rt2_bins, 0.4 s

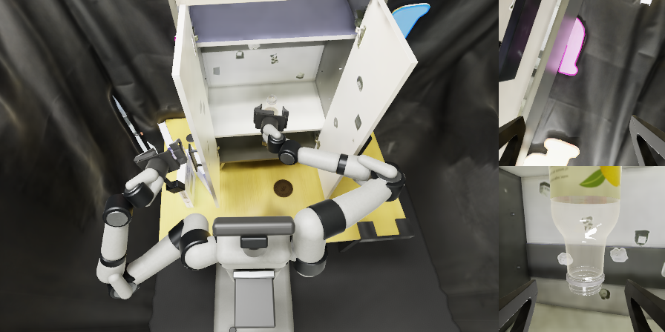R 505 -85 511, 96 -16 -24, 17 99 0, 76. L 282 256 611, 93 -3 -37, -11 93 -35, 89. Camera -176 11 1321, 48 -1 -88, -3 -100 -1

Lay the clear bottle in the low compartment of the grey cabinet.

0 153 124 125 128 126 131 39 128 128 128 128 128 128 2
